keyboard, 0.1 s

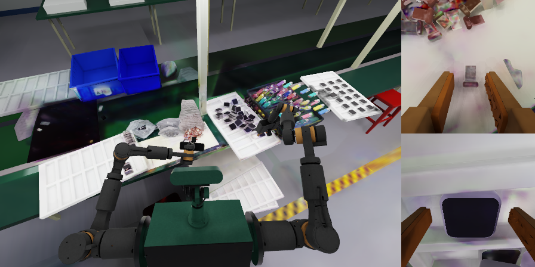R 422 965 755, -4 99 11, -94 0 -35, 59. L -45 978 662, 5 82 58, 99 1 -10, 23. Camera 1001, 0 79 62, 100 0 0

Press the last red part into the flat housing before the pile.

R> x1 L> f1 x1
